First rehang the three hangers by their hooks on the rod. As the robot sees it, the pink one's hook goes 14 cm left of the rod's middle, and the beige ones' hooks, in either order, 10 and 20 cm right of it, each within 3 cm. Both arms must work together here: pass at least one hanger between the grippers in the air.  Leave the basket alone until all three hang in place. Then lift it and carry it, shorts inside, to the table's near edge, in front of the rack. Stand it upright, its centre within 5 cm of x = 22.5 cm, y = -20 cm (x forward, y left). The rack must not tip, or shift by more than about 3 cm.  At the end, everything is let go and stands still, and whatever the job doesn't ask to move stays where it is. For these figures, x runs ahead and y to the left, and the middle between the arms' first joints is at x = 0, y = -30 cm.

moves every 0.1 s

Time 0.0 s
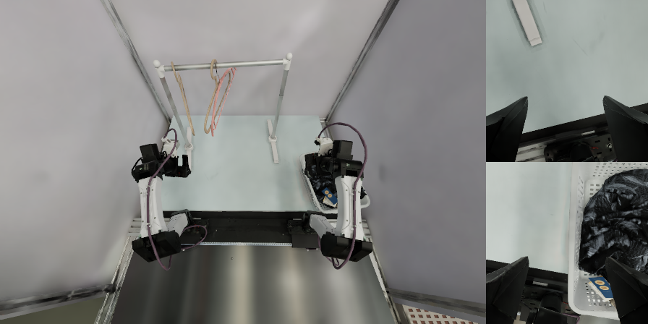C559 R582681353490581558598499518087 L425685357521577560598489481088

L504491502503498501494
L507483505505496501494
L514465509511491502482
L518448515517487503486
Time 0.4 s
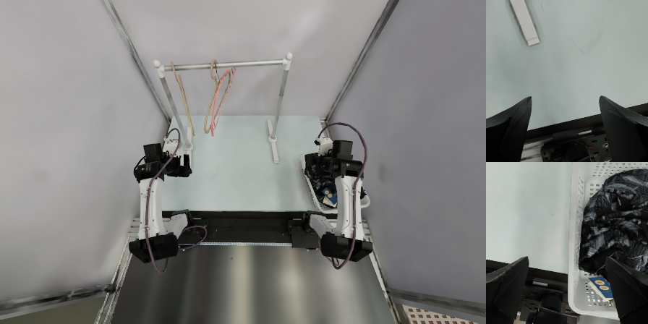C559 R582681353490581558598499518087 L429683357519577561598491482074

L518434519521483504478
L515430521523480504487
L510434521522478503484
L507439520521477502492
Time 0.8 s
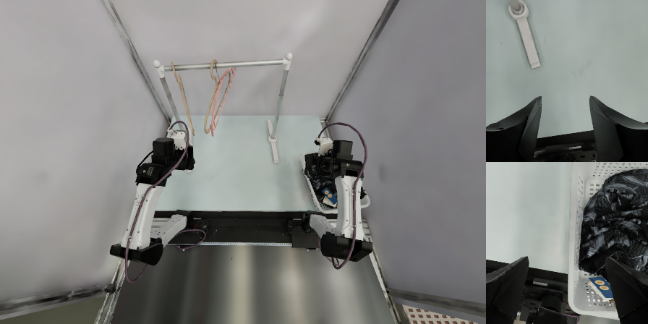C559 R582681353490581558598499518087 L437665361510565576599499488053

L505441521520476501490
L505442522520476501494
L506443523521475501491
L506442522522475501494
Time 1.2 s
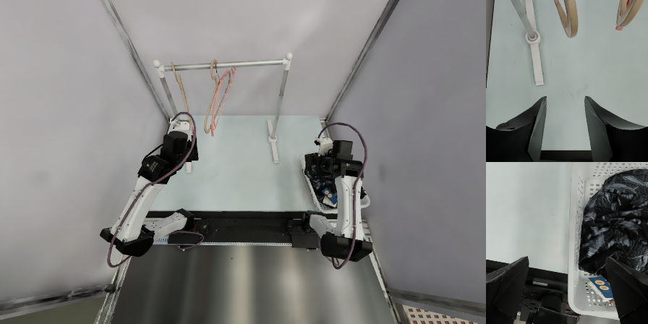C559 R582681353490581558598499518087 L444652366497553585600504501042

L505441522523474501490
L504439522523474500494
L500445518522476499494
L498453514519479499500
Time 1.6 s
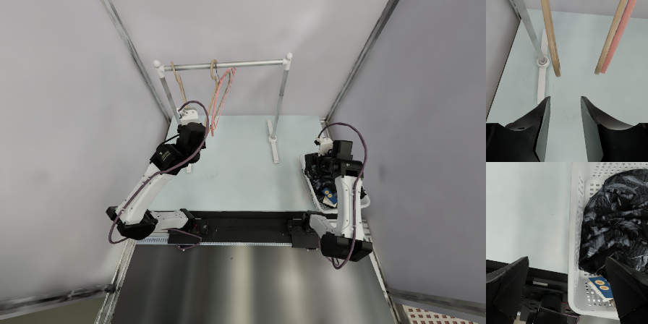C559 R582681353490581558598499518087 L449640373483540590598506516034

L493467508514484499500
L492475503510489498500
L492482501508492497500
L494484499506495497500
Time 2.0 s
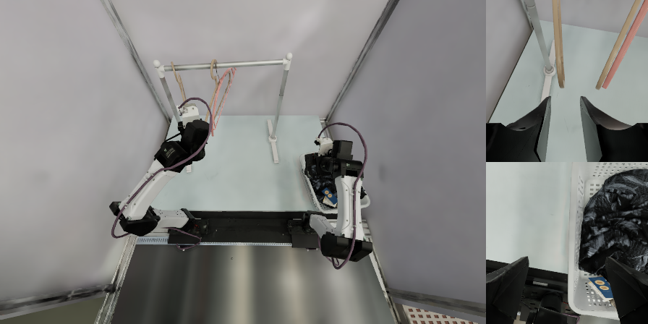C559 R582681353490581558598499518087 L448635375473532591596506527033

L496486499506496497500
L496486499505497497500
L497488500504497498500
L498492500503498498500
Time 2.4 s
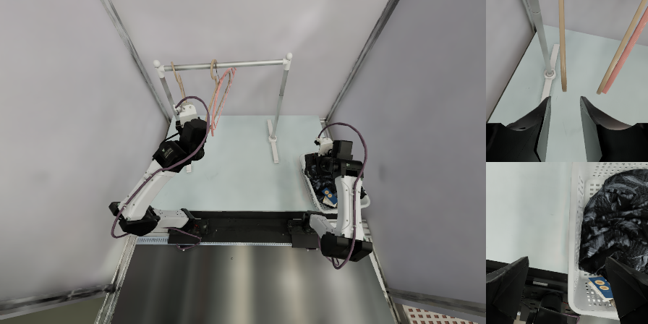C559 R582681353490581558598499518087 L447632374471529591595503530033

L499496500
L501502500
L502503500
L501503500
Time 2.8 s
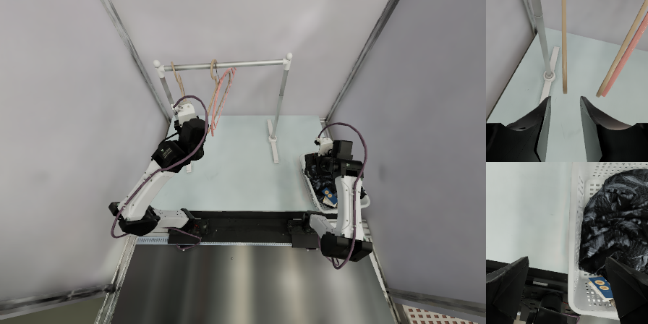C559 R582681353490581558598499518087 L447631374470528591595501531033

L501503500
L501503501
L501503501
L501503501
L500503500
L500503500
L500502500
L500502500
L500502500
L500502500
L500502500
L500502500
L500502500
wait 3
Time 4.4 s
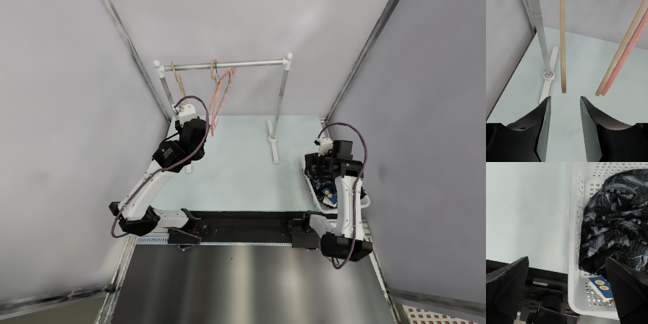C559 R582681353490581558598499518087 L448631374470529591595502530033

hold
L497503507
L494506514
L490510524
L488509530501500500500
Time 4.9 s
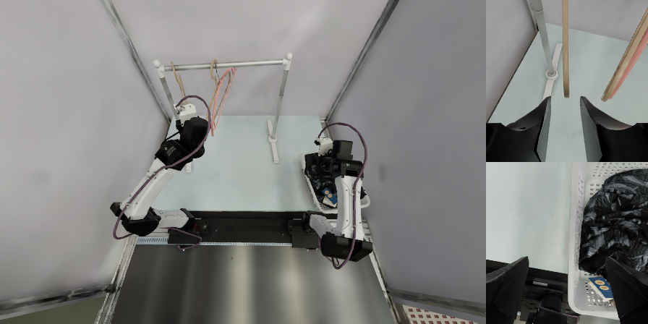C559 R582681353490581558598499518087 L445636379468531589595505532033

L490505531502502499500
L493501531503503499500
L498498528504504499500
L501499526504504499500
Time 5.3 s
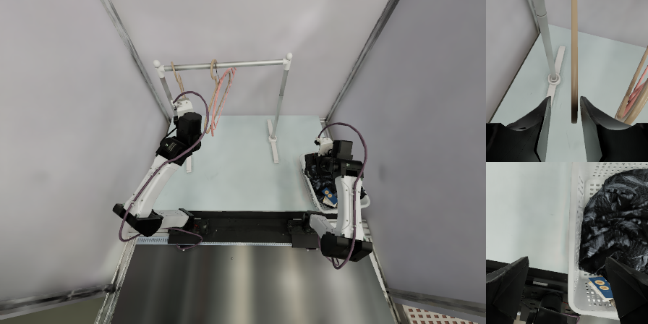C559 R582681353490581558598499518087 L441639386467532589594504533033

L504497518503504499500
L504495511503503499500
L504493506503502499500
L502493504503501500500
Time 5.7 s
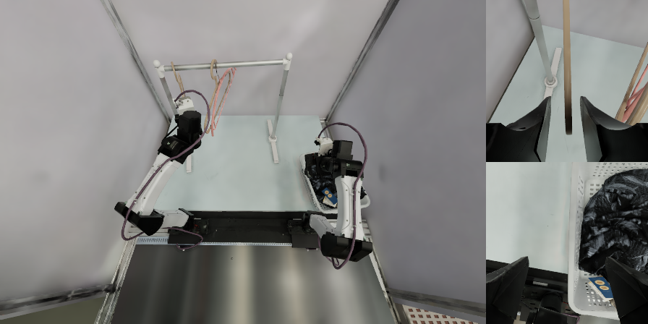C559 R582681353490581558598499518087 L441640389469532590595504531033

L501493504
L501493504
L501494503502501500468
L501496502502500499468
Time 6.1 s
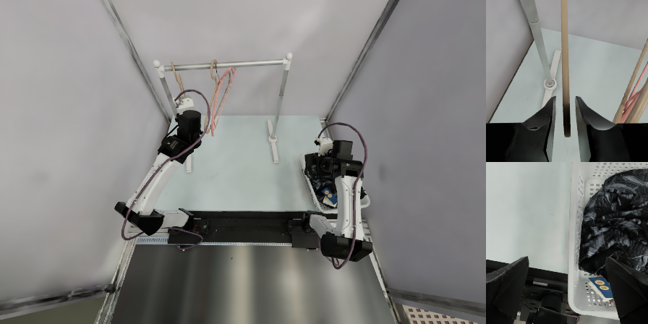C559 R582681353490581558598499518087 L441639390470530590595504530014

L500497501501500499479
L500497501501500499495
L500497501501500499494
L500497500501500499494
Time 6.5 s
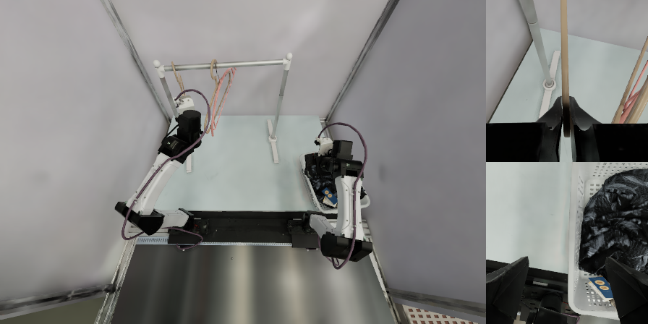C559 R582681353490581558598499518087 L442639390470530591595504530007

L499497500
L499497500
L499497500
L500497499
L500498499
L500497499
L500498499
L500498499
L500498499
L500498499
L499498499
L499498499
L499498499
hold
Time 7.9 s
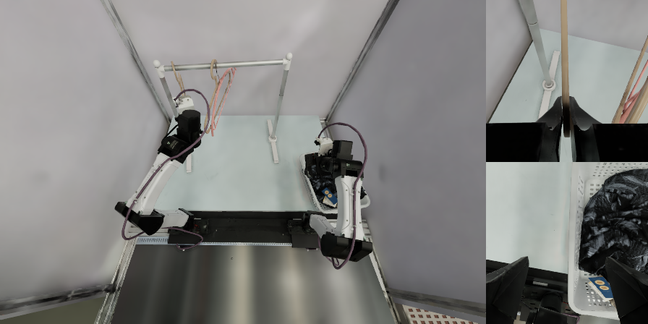C559 R582681353490581558598499518087 L442639390470530591595503530007

hold
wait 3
L497498501502500501494
L496496503504501502494
L492492501506504502494
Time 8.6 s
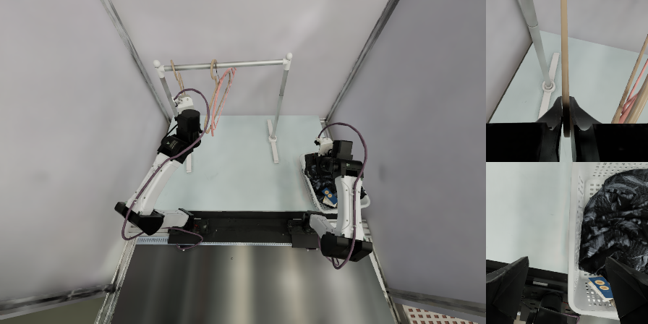C559 R582681353490581558598499518087 L442638390471529591595503530007

L488491498506508502494
L491491493505509503494
L498489490505509503494
R491501504501500505500 L508491489504508503494
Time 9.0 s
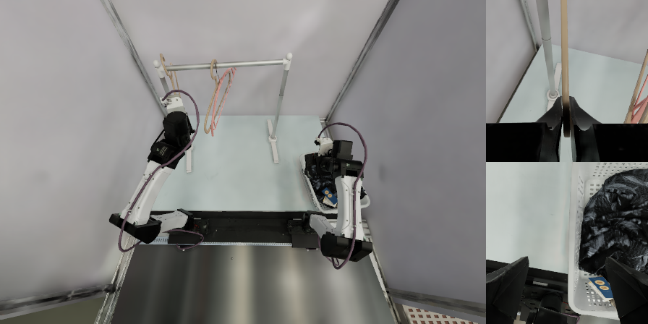C559 R582681353490581558598499518087 L435632388472522594596501529007

R482501508502500510500 L511494489502507504494
R464503516503501519495 L514500483501506504494
R448503524505501527495 L513503477501504504494
R437502531506502534491 L514518471500502503494
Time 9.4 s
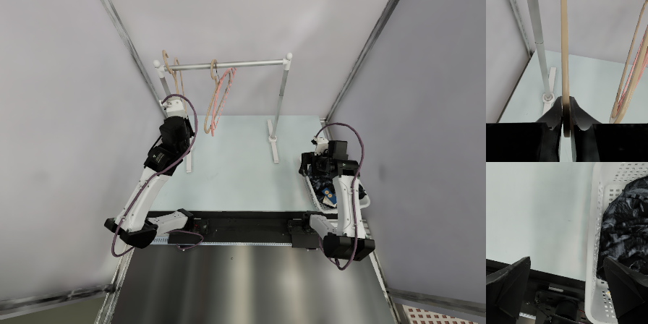C559 R574684356479578558598514518082 L440628381479516596598500521007

R433498534508503538494 L515533470498500502494
R434494535508504540491 L517554481494498501494
R434490535509503541495 L520566494491497499494
R438486534509503540493 L522573503489497498494
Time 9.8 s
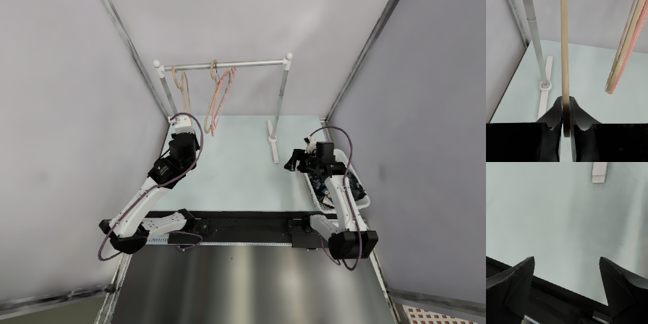C559 R556687363456566561588545514073 L445640374480520596598502520007

R442483532509502538500 L525574506489498497494
R447481530509502536493 L529572506490499497494
R451479527509501534495 L530571506490500497494
R455479525509501532494 L530570506490500497494
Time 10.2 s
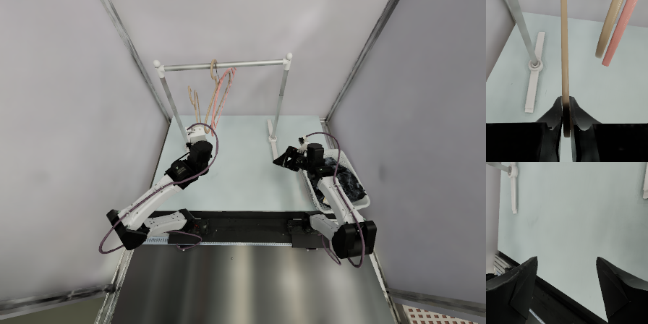C559 R542689369441549564571569513066 L452659375480530593598503520007

R458477523509501531500 L529570506490500498494
R461477521509500529495 L529570506490500498494
R463476518509500528500 L530570505490501497494
R465475517509500527495 L533569504490502497494
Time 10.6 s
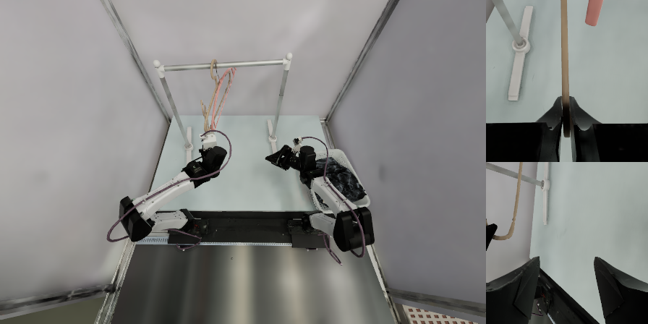C559 R531689374432534566553584512061 L460678377480539590598504519007

R467474515510500527500 L536567503490504497494
R470474514510500526493 L545555499494507498494
R472474514510501526495 L551545496497510500494
R474472513510502526491 L555527492501512500494
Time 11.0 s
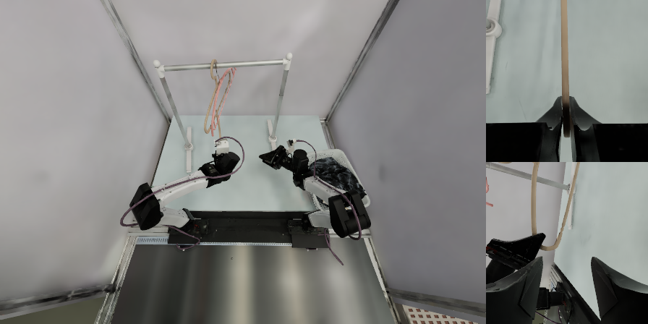C559 R522689377426518565534593512053 L474692378488545589599505511007

R474471513510502526494 L555515492504512501494
R476471512510502525491 L551503493508510501494
R478470511510502525495 L549493495511508500494
R483471508510503522494 L546483497514506500494
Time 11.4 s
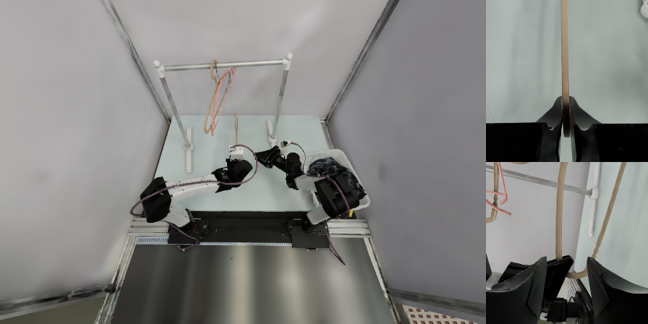C559 R514689381424504565516598513044 L491694374500541591600504498007

R488471506509503519500 L543476499515504499494
R494472503509503515500 L534477500514502499494
R498474502508503511500 L525481501511500500494
R500479501507502507500 L513489502508499501494
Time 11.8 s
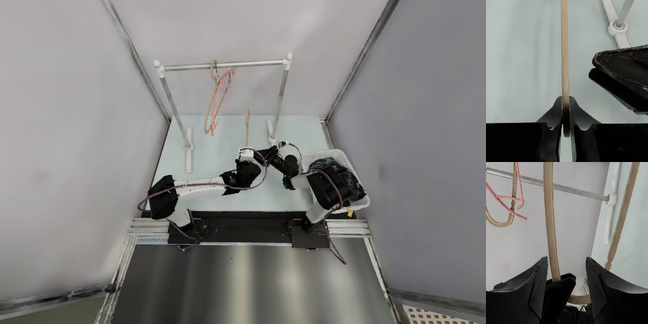C559 R511686382426494567507599516042 L502689374506531595600501493007

R500483500506502505500 L505494502505498502494
R500487499505501504500 L500499501503498503494
R500488500504501503500 L499502500502499504494
R500491499503501502500 L500504499501499504494
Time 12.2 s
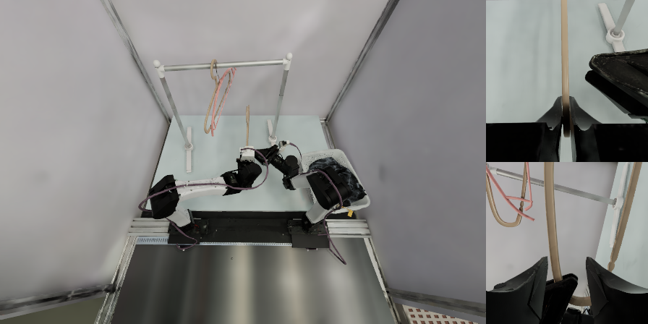C559 R511683382426489567503598519042 L503686375505527596600500495007

R500495500 L500504499501499504494
R500496500 L500505499500499503494
R500497500 L500503499
hold
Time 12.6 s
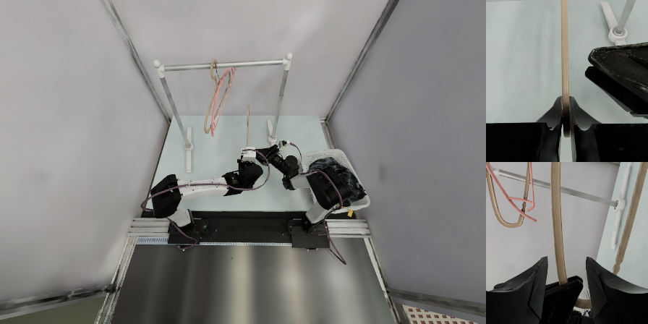C559 R511682382427488567503598520042 L503687374504526596600503495007

hold
hold
hold
hold
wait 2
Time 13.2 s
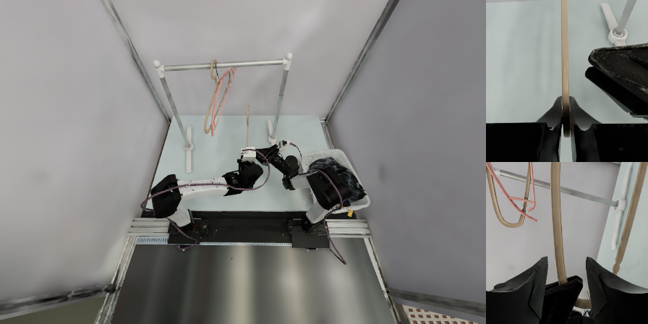C559 R511682382427488567503598520042 L503687374504526596600503496007

hold
hold
hold
hold
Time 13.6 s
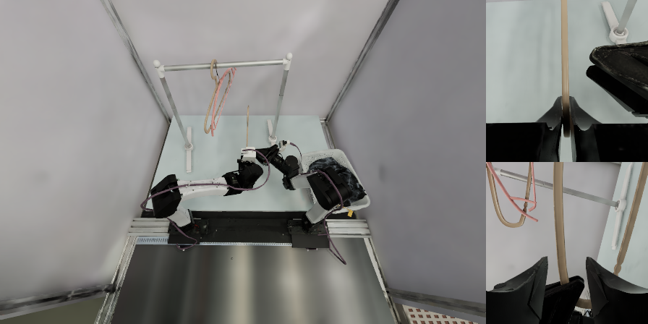C559 R511682382427488567503598520042 L503687374503526596600503495007

hold
hold
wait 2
R496496506502499501500
R491492512503499501500
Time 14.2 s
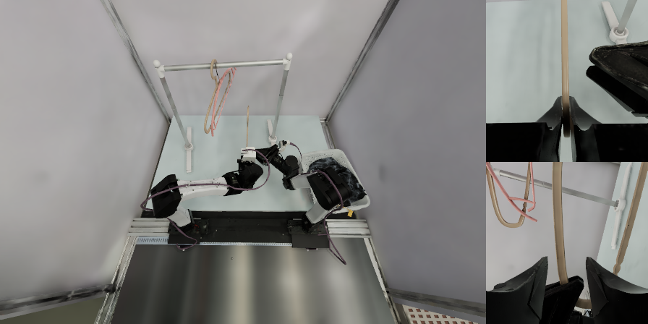C559 R511681382427488567503598521042 L503687374503526596600503495007

R485487520504498501500
R479489526504498500500
R478497525
R478504523
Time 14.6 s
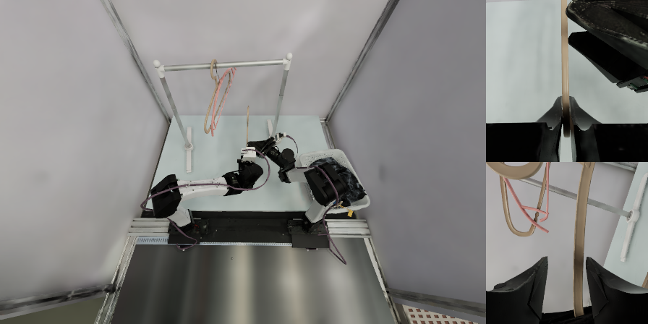C559 R505674389426482565500596527042 L503687374503526596600503495007

R481508518498499498500
R485509516497500498500
R491510512497501498500
R496511509497501498500
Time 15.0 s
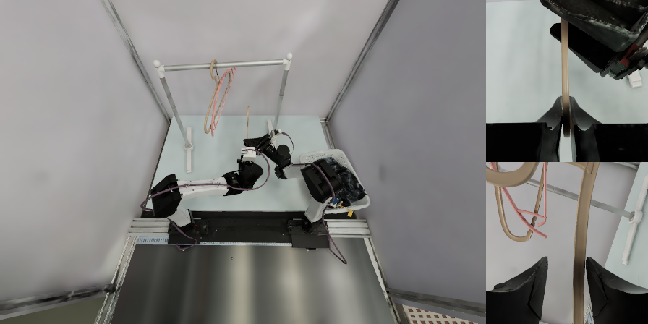C559 R501674392425482564500596526042 L503687374503526596600503496007

R498511507498502498500
R499511507
R499510506499501499460
R499510506499501499460
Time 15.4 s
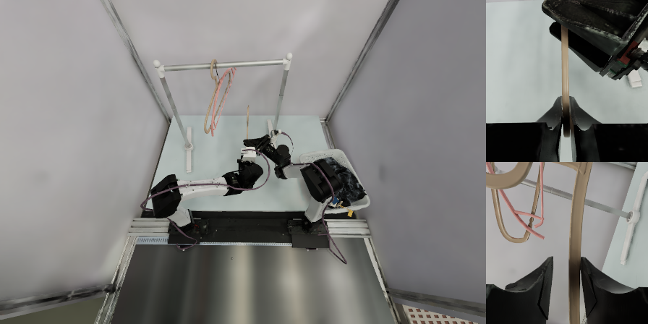C559 R501675392425483564501597526030 L503687374503526596600503496007

R499508505499501499471
R500498501501500500490 L500503500
R500498501501500500490 L500503500
R500498501501500500490 L500502500
R500498501 L500502500
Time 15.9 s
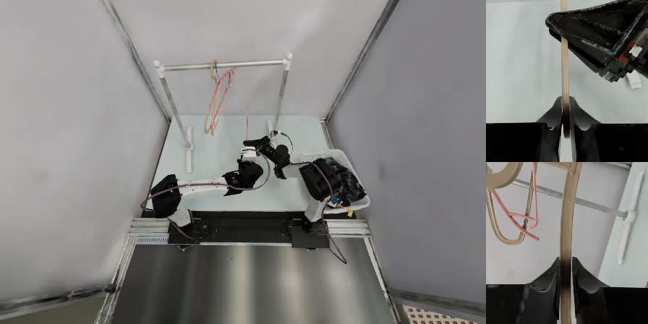C559 R501677393425485565502597524010 L503686374503526597600503496007

R500498501 L500502500
R500498501 L500502499
L500502499
L500502499
L500502499
L500502499
L500502499
L500502499
L500502499
L500502499
L500502499
L500502499
L500502499
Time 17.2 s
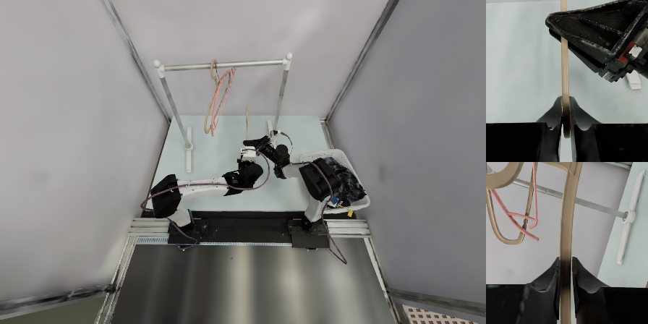C559 R500677394425485565502597524010 L503686375503526597600502496007

L499502499
L500502499
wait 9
L499501499500501501526
L499501499500501501526
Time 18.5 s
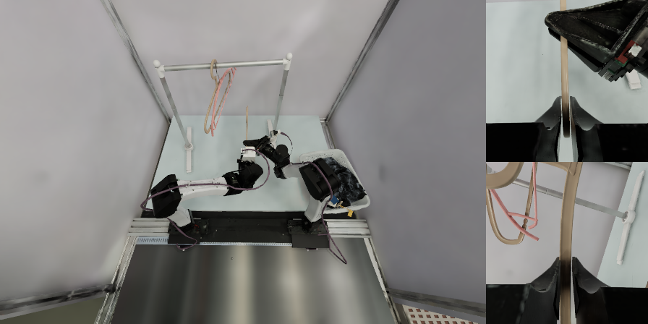C559 R500677394426485565502597525010 L503687374504527596600503495019

L499501500500501501523
R501503498 L497495503
R501504497 L496493505502497499500
R501504497 L496493505502497499500
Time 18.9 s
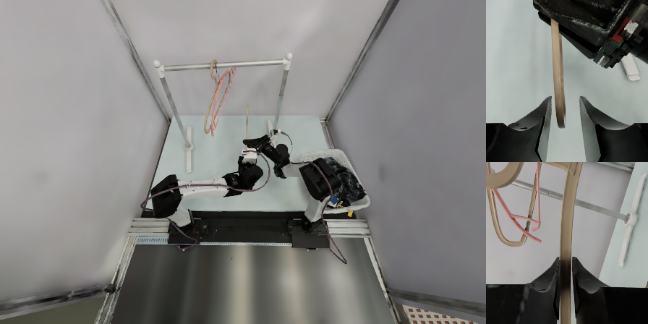C559 R500676394426484565501597525010 L504689373506528596600504492032

R500504497 L496493505502497499500
R500504497 L496490494502497499500
R500504497 L497488483502497499500
R501504497 L496484469502498498500
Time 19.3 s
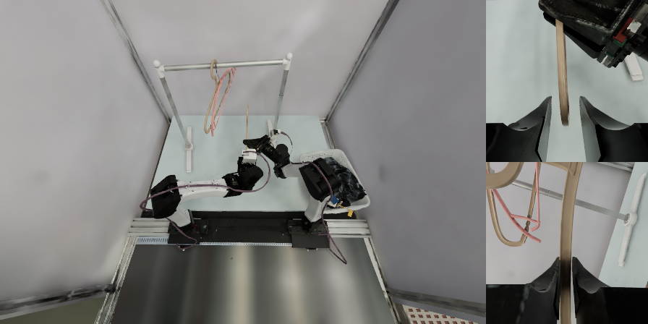C559 R500676394426485565501597525010 L503688371505527596600506493032

R500503498 L496481458501498497500
R500492499501499500490 L483468462500501497500
R499481500 L469457472498502497500
R499461502503498501490 L453446491498503497500
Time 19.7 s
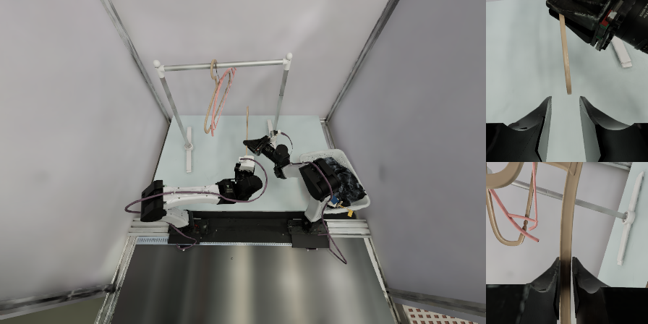C559 R501677394426486566502597523010 L499679360510527596599504489032

R497441502505497501490 L447441503497504498500
R497421503507496502490 L449445513497505500500
R498415502506496502490 L452450518496506503500
R500422502503496499490 L458456518496508505500
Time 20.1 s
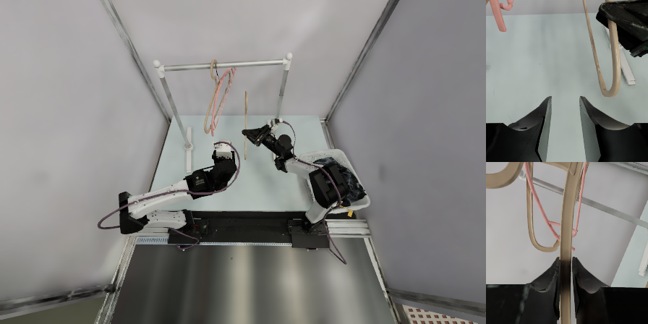C559 R499654394425477561497595532011 L481660365510526596599497490032

R500431502499496497490 L461458518496510506500
R500436501496496496490 L464460518497511505500
R500438500495497495490 L467460518498512504500
R501445506495497495490 L471463517499513504500
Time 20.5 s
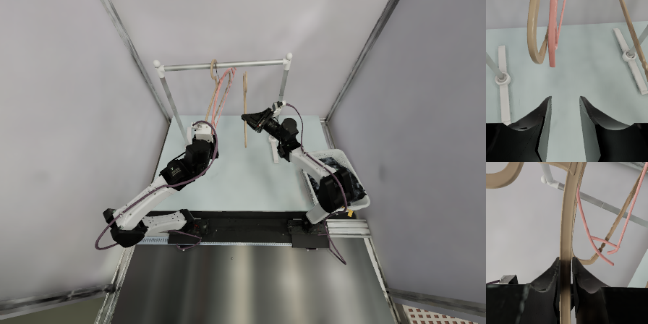C559 R499631395423475559496594535011 L464646372510528596599498490032

R501452512495497495490 L475464517500513503500
R502472520495498495490 L484471513500513502500
R499492527494499495490 L492477510501513502500
R496514525491499495490 L505488506500512501500
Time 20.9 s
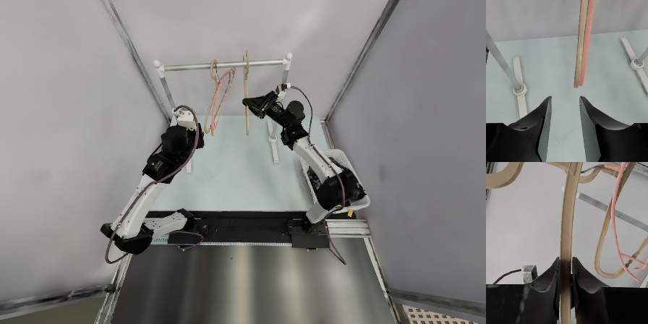C559 R500615398422473557496592538011 L453637377512526596599500488032

R495520519491499495490 L512496504499511501500
R497513509494499497490 L513498503499509500500
R500501503497499499490 L511497503499506500500
R501497502 L509495503500505499500
